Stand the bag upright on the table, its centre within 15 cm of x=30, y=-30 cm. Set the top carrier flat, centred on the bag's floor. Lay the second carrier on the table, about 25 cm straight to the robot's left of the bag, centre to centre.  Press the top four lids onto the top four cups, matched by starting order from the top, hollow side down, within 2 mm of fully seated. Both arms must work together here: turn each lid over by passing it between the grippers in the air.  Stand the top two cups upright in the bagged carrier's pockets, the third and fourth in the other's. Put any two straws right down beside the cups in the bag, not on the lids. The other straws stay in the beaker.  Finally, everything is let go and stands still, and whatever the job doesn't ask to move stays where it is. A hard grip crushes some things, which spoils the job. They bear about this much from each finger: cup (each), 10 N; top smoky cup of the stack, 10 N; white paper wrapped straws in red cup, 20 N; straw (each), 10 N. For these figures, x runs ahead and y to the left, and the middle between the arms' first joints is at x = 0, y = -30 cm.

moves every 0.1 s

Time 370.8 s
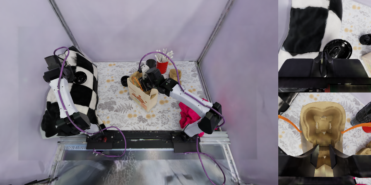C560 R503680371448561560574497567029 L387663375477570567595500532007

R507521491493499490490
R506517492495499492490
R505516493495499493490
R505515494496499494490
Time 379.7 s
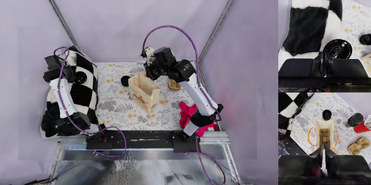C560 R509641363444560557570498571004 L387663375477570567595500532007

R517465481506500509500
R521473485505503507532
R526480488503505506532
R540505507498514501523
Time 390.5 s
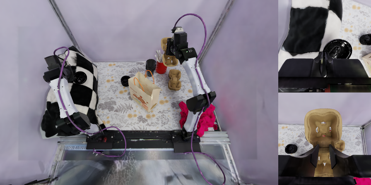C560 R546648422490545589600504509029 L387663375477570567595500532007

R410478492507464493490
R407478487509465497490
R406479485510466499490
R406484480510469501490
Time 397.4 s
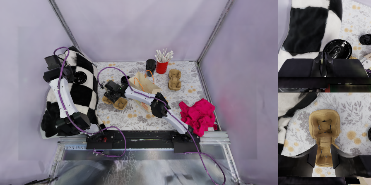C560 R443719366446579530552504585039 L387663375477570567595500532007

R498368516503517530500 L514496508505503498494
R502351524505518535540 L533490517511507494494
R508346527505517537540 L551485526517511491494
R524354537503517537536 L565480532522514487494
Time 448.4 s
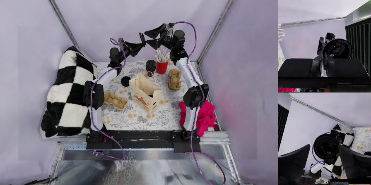C560 R509622423423486562514592537084 L503636422575471559478404482007

R496506500
R496506500
R496506500
R496506500
R496506500
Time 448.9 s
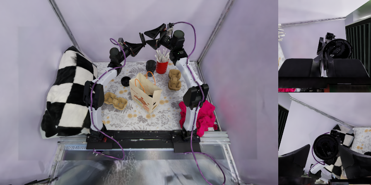C560 R508623423423487562514592537084 L503636422575471559478404482007

R498505500
R499503500
hold
hold
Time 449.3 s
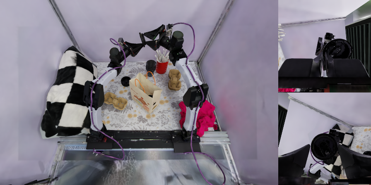C560 R508624423423487562514592536084 L503636422575471559478404482007

R501497499
R500498499
hold
hold
R501499500500500500460
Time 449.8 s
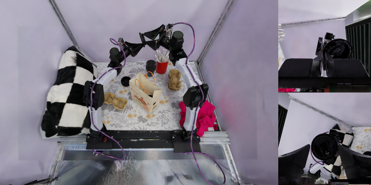C560 R508624423423487562514592537079 L503636422575471559478404482007

R500499500500500500460
R500498499500500500460
R500498499500500500460
R501498499500500500460
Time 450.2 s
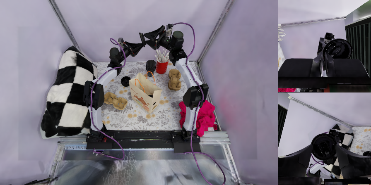C560 R508624423423487562514592537068 L503636422575471559478404482007

R500498499500500500460
hold
hold
hold
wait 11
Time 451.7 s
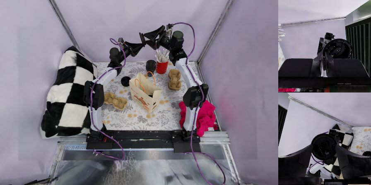C560 R508624423423488562515592537068 L503636422575471559478404482007

hold
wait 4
L500500500500500500517
L500500500500500500517
L500500500500500500515
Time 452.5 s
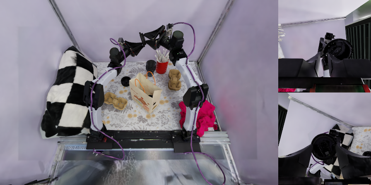C560 R508624423423487562515592537068 L503636422575471559478404482023

hold
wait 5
R501507501503503495490 L497501499
R502513502506507489490 L494502498
R504527503511512478490 L481506495
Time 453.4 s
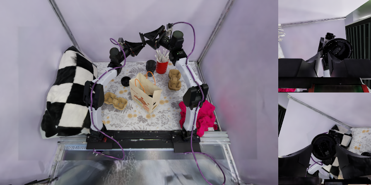C560 R508625423424488564519590539068 L502636422575471559478404482023

R506539503513518468490 L468510491
R510550501513520459490 L460514489503498504500
R514556502512522454490 L457506485509496507500
R518564503507521450490 L470502480519492515500
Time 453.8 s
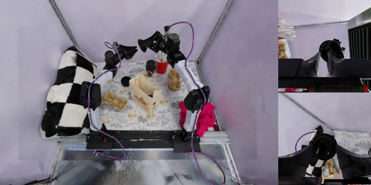C560 R507634423431501572548576544068 L492644423574477563482403485023

R522574503502521448490 L482505478526489524500
R526584503495520447490 L487515481528486532500
R529590500491520446490 L488524485527484537500
R532593497487519447490 L484537490522483541500
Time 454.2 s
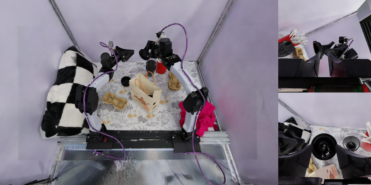C560 R511654422454531583585541533068 L486647418572480567513410459023

R533598497484519447490 L481546492518482544500
R532590501484516456490 L478557492512483547500
R531579506485514464490 L475565490506484549500
R530554509490510476490 L472574487498486550500
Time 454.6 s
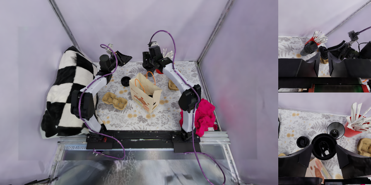C560 R516677421480555581598509518068 L481660416565500576554430454023

R526530511496506486490 L471581484491488551500
R521516512499504492490 L467588480483491549500
R516513512500502495490 L465593477476493548500
R516514512499502496490 L462594473471495546500
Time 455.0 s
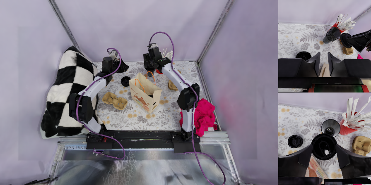C560 R519681422486558580599502516068 L472681412549536579584456468023

R513514512499502496490 L461588471469497545500
R510515510499502497490 L462584471468500543500
R506514508499501497490 L462586470466501542500
R506512507 L466577473469502535500
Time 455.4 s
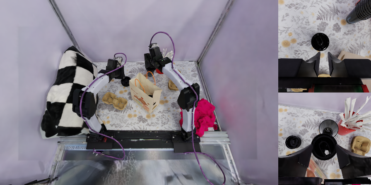C560 R520681423487558580599501516068 L463704407527572564596484477023

R506511507 L471563477473503528500
R506511507 L480539486482502518500
R506511506 L488520495490502511500
R505509504 L494508497495501505500
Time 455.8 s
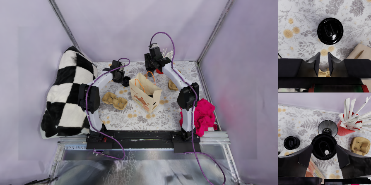C560 R521683425487558580599500515068 L458716404514585550597498476023

R503506502 L497504498497500503500
R501503500 L498504497
R500502499 L498505496
R500502499 L498505497
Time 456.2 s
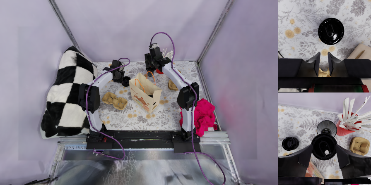C560 R522684425488558580599499515068 L457715404513586550597499476023

R500503498 L499506497
R500502498 L499505497
R500502498 L499503498
hold
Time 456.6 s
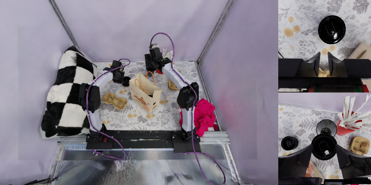C560 R522685425489559580599499515068 L457717403512587548597500476023

hold
R499498499
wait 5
R499498503 L501500506
R498498507501500501490 L500501511499500500500
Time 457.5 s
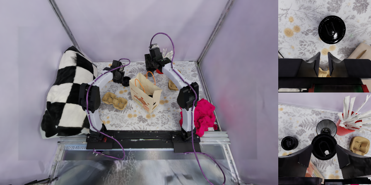C560 R522685425489559580599499515068 L457716404512587548597500476023

R495498517502500502490 L500505525497500501500
R490497526504500502490 L499510534493500501500
R488496535505500503490 L497515535492501502500
R489497537505500503490 L494518529490501502500
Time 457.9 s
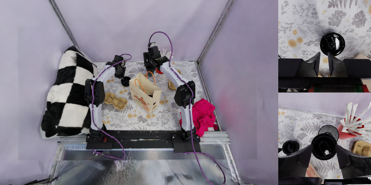C560 R519685432488556582599500515068 L458718417511588547597500477023

R492498533504500502490 L494520511491501502500
R494500526502500502490 L497519501493502501500
R499504515 L499518493495502500500
R502508508498499500490 L500516495497502500500
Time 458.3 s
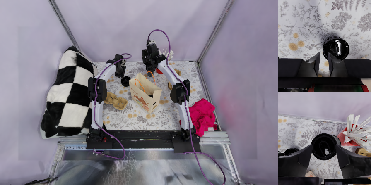C560 R517686440488553584599501514068 L457721420509590544597501478023

R508509504 L500517496497502500500
R511510505497499499490 L500518496497502500500
R513511505497498499490 L500517496497502499500
R513513505497498499490 L500516496497502499500
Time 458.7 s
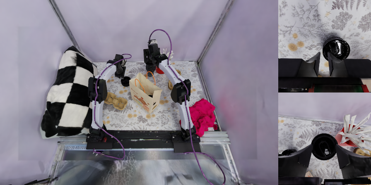C560 R520686441489553584599501512068 L457722420509590543597501477023

R508517503496497499490 L500514496497502499500
R503520502496497499490 L500513495497502499500
R498518502496497500490 L500513495497502499500
R496520502496497500490 L500511496
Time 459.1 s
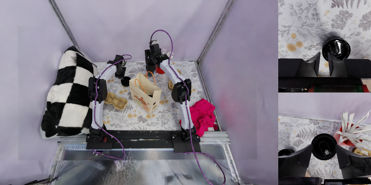C560 R523689442490555583599500512068 L457724420510590542597501477023

R497525501495497499490 L499508498
R498528499493497498490 L499504500
R500535495491497497490 L499500500
R502544490488498496490
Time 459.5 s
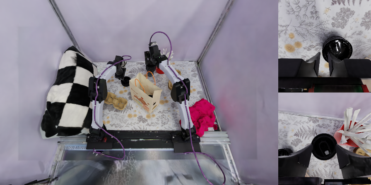C560 R522693442490558581599499513068 L457726419510591540597500476023

R504552486485498495490
R505562482481498493490
R507564480480498493490
R507569478479498492490
R507569478479498492490
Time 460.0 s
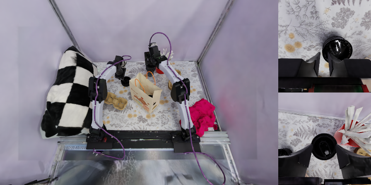C560 R522695442490558581599499513068 L457726419511591540597500476023

R507568478479498492490
R508568478478498492490
R508568477478498492490
R508567477478498492490
R508567478479498492490
R507567478479498492490
R507567478479498492490
R508568477478498492490
R508567477478498492490
R505546485485498495490 L501498500501500500476
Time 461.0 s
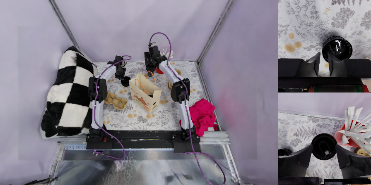C560 R522695442490558581599499513068 L457726419511591540597500476019

R502524493493499498490 L501498500501500500476
R499504501499500500490 L500498500501499500486
R497484507506500503490 L500497500501499500492
R498485506505500502490 L500498500501499500492
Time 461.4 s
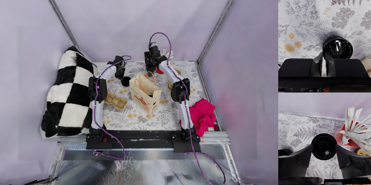C560 R522695443490557581599499513068 L457726419511591540597500476008

R498486504504500502490 L500497500500500500492
R499484502504500502490 L500496500
R500481501504500502490 L500495500501500500492
R500474499505500502490 L500488501502500499493
R501466498506500503490 L500483502504500499493
R502454495508500504490 L500469503507500498493
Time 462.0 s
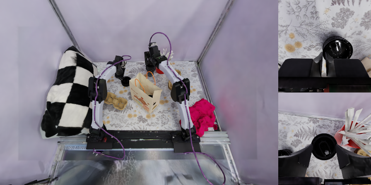C560 R522695443490557581599499513068 L457725419511591541597500476008

R504443492510500504490 L501457503510500498493
R505429489512500505490 L494447500510499497493
R506420486513500506490 L487444496510498498493
R507422484513500506490 L468449483505496499493
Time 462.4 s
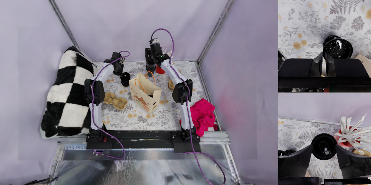C560 R523682441488551585599502513068 L456710419513585550597500476008

R508428482512500505490 L451456471500494500493
R508439483510500504490 L438461462498493500493
R507449483508500504490 L435462459497492500493
R506462486505500503490 L439463456499493500493
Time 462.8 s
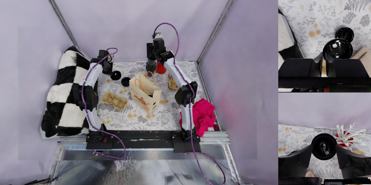C560 R524667438486542590599504513068 L437697410507584553599500487008

R505472489504500502490 L443462457500493500493
R504480491 L445464455501492500493
R503483492 L445464457502491500493
R503483492 L445465457503489500493
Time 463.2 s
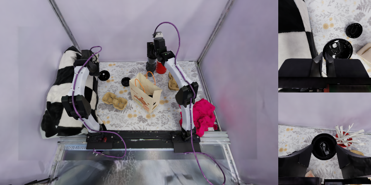C560 R524665438486541590599505513068 L417683397500581558600500500008

R504483492 L445466457504487499493
R503482492 L446467457506486500493
R503482492 L447467457507485500493
R503482493 L453469461507486501493
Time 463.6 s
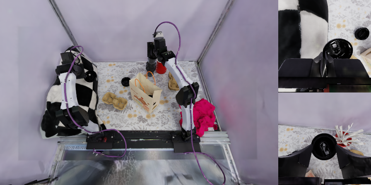C560 R525664437486541590599505513068 L398670384487575564598500520008

R502486495 L458472466507487501493
R501495498 L470481477505491501493
R500504501 L480487486503494500493
R499509502 L491494495
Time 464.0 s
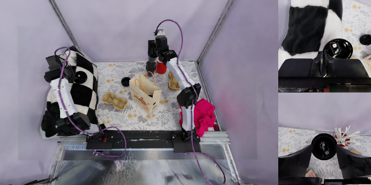C560 R525659435486538591599506513068 L388664375477571567595500532008

R499508502 L497497500
R499508502 L499498502
R499508502 L499497503
R499507502 L499497504
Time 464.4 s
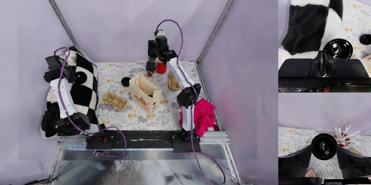C560 R525659435486538591599506513068 L388664375477571566595500533008

R499507502 L499497503
R499506502 L499497503
R499505502 L499497504
R499505502 L499498504
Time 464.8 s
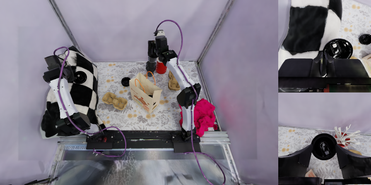C560 R525660435486539591599505513068 L388663375478571567595500532008

R499504502 L499501503
R499504502 L499502501
R499504502
R499502502
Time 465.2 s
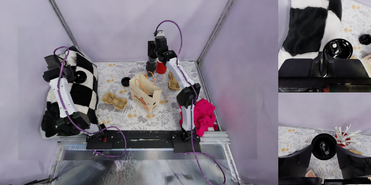C560 R525661436486539591599505513068 L388663376478571567595500531008

hold
R500498500
R500496500
R500496500
R500496500
R500496500
R500496500
R500496500
R500496500
R500496500
R500496500
R500496500
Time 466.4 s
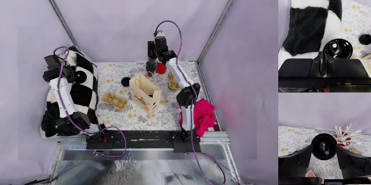C560 R525661436486540591599505513068 L388663376478571567595500531008

R500497500
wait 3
R502498491498499500490
R505497483497498499490
R513497460494495498490
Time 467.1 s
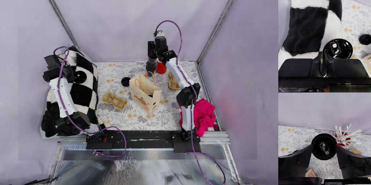C560 R525662436486540590599505513068 L388663376478571567595500531008

R520496439491492497490
R530498421491491497490
R534496417494490497490
R536512420496491498490
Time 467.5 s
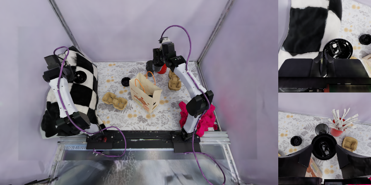C560 R534663413482550585598504519068 L388663376478571567595500531008

R534528428497491498490
R532543437499492498490
R530548443502493498490
R528547448506495499490
